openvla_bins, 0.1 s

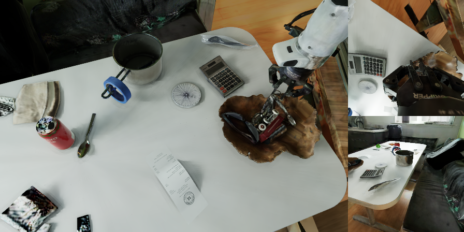R 348 -76 737, 0 46 89, 74 60 -31, 29. Camera 680, -1 -46 -89

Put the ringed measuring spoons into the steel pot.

128 128 128 128 128 128 1
